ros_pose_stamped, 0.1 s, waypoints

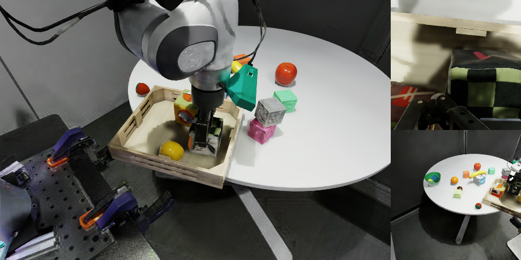R 463 -73 51, 0 0 -100, -81 -58 0, 77. Camera 156 -381 498, 47 53 -70, 75 -66 0
pose: {position: {x: 0.4630, y: -0.0731, z: 0.0508}, orientation: {x: -0.890, y: 0.456, z: 0.001, w: 0.001}}
gripper: {position: 0.0766}

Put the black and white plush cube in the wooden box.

pose: {position: {x: 0.4616, y: -0.0729, z: 0.0539}, orientation: {x: -0.888, y: 0.461, z: 0.000, w: -0.001}}
gripper: {position: 0.0882}
